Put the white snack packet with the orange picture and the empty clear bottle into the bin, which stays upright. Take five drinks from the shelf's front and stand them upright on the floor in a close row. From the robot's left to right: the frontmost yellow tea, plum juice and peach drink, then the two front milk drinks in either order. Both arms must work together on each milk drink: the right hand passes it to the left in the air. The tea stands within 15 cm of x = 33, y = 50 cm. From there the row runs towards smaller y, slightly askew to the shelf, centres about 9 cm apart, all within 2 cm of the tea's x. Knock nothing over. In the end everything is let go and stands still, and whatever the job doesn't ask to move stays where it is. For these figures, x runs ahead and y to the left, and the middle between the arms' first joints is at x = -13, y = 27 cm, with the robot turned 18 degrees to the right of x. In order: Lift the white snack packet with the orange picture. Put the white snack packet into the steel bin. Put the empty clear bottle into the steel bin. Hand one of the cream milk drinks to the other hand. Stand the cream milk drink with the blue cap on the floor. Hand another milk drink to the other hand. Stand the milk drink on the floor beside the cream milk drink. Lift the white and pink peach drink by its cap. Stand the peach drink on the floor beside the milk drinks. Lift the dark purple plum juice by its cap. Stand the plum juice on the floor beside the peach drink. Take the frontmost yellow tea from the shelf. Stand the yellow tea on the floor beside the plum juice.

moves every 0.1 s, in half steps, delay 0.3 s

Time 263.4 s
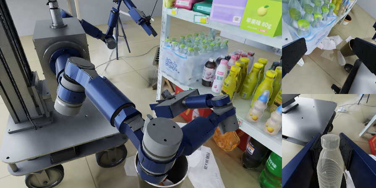C534 R513627411448555565577497564029e504580311 L516588542559561447461464415086e442605575

R480708464e488594523
R459688457497500503490e478586517
R455646458495500502490e478566513
R464590472495500502490e484540508
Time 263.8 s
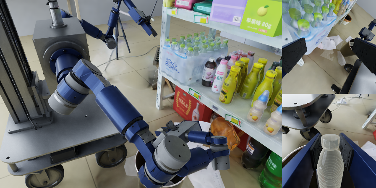C534 R516669406448555565577497564029e504596316 L516588542559561447461464415086e442605575

R483536489e494518504
R498506499
hold
hold
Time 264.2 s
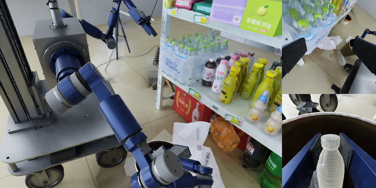C534 R509689401447555564576498565030e501606318 L516588542559561447461464415086e442605575

hold
R499502497499500502526
R501500498499500502526
R500500500500500500517
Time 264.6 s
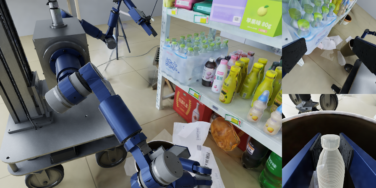C534 R509689401447556564576498565029e501607318 L516588542559561447461464415086e442605575

hold
hold
hold
R501488498
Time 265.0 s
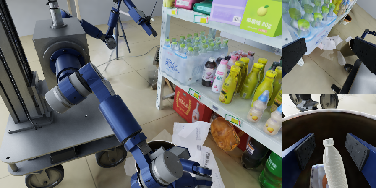C534 R509690400447556564577500564054e501607318 L516588542559561447461464415086e442605575

R503476497
R511456494
R517440494
R529426497501512498500
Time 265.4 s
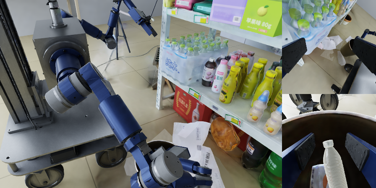C534 R509687400447556564577500564054e501605317 L516588542559561447461464415086e442605575

R538420498503524499500
R544420498504528500500
R549422502505528498500
R553426507505528498500
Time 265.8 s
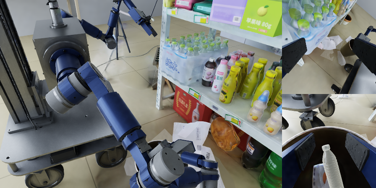C534 R514672400452555569582499557054e500597312 L516588542559561447461464415086e442605575

R557428508503528499500
R561430510503528499500
R565432511505528498500
R536462506503514499500
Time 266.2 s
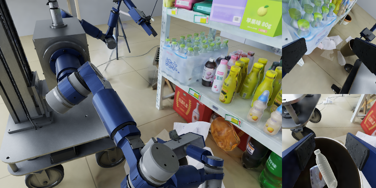C534 R525656401468553579592497539054e496586305 L516588542559561447461464415086e442605575

R508490501
hold
hold
hold
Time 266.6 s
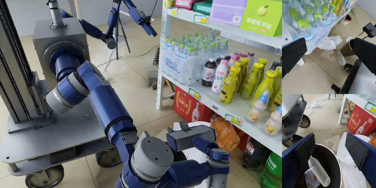C534 R534647402479552583596496527054e494581303 L516588542559561447461464415086e442605575

L501510498501502498500e496510500
L506536491504506495500e486530498
L508572481507510492500e469556496
L505602472509514489500e451578493
L498624462510518485500e435592489
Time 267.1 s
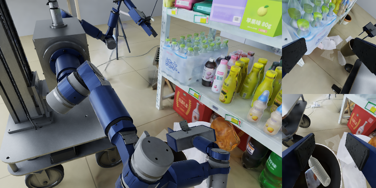C534 R534647402479552583596496527054e495581303 L516591541559561447459466416086e440610574

L485634451513522484500e420596485
L471640439511524483500e409594480
L459634431510526480500e398588476
L449618430508524481500e398574476
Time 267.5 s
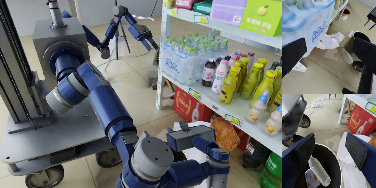C534 R534647402479552583596496527054e495581303 L516615533558559444444480420086e427626572

L442600429505520483500e400562475
L445574439504516484500e414544478
L454554449501514487500e432530481
L473530472500508494500e461516489
